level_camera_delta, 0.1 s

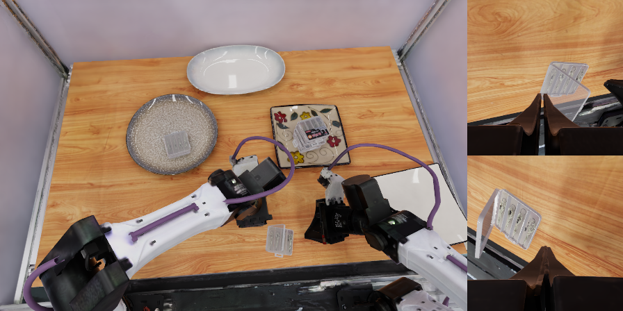R 193 753 121, -54 82 21, 84 49 24, 0. L 67 723 147, 26 95 16, 95 -28 11, 0. Camera 795, 0 91 40, 100 0 0

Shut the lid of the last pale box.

R492508496498499506500 L513497490499500494501
